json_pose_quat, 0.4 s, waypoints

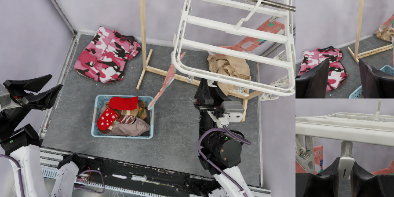R 369 -144 423, 90 15 40, 16 -99 2, 16. L 293 343 372, 85 -50 18, -51 -86 0, 48. Camera 149 0 858, 28 5 -96, 17 -99 0
{"right": {"position": [0.369, -0.144, 0.423], "rotation": [0.062, -0.545, -0.052, -0.835], "gripper": 0.016}, "left": {"position": [0.293, 0.343, 0.372], "rotation": [0.203, 0.619, -0.167, 0.740], "gripper": 0.048}}

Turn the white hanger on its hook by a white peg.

{"right": {"position": [0.397, -0.100, 0.435], "rotation": [-0.057, -0.519, 0.027, -0.852]}}
